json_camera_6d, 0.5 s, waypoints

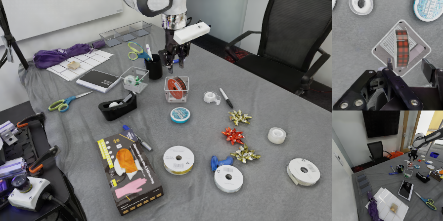R 39 -169 872, 7 75 65, -78 45 -43, 52. Camera 615, -6 -74 -67
{"arm": {"position": [0.039, -0.169, 0.872], "rotation": [0.618, 0.482, -0.622, -0.783, 0.446, -0.433], "gripper": 0.052}}

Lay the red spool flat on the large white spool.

{"arm": {"position": [0.043, -0.132, 0.906], "rotation": [0.664, 0.448, -0.598, -0.743, 0.485, -0.462], "gripper": 0.052}}
